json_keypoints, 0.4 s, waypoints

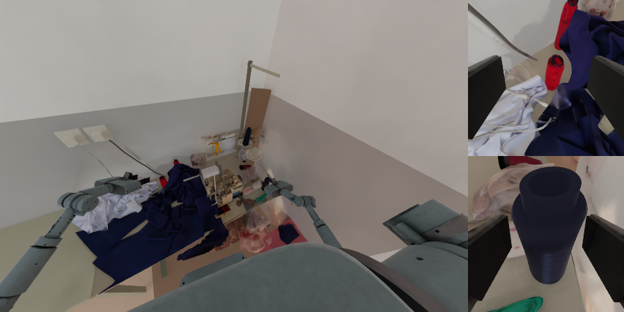R 543 -473 97, 82 -1 -58, 3 -100 6, 60. L 701 300 229, 67 -39 -63, -50 -87 1, 70. Base. Head -19 45. Camera 115 -18 880, 66 -28 -69, -33 -94 6
{"right": {"points": [444.9, -471.7, 166.6, 541.4, -432.9, 94.6, 544.0, -513.0, 99.6]}, "left": {"points": [620.6, 346.7, 304.9, 678.4, 260.9, 229.1, 723.4, 339.2, 228.6]}, "base": [0.0, 0.0, 0.000], "head": [-0.330, 0.784]}

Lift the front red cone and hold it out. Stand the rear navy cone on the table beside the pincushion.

{"right": {"points": [411.4, -469.0, 204.9, 507.7, -426.5, 133.0, 511.0, -512.6, 138.3]}, "left": {"points": [620.4, 347.0, 304.9, 678.6, 261.9, 229.1, 722.9, 338.9, 228.6]}, "base": [0.0, 0.0, 0.001], "head": [-0.329, 0.783]}
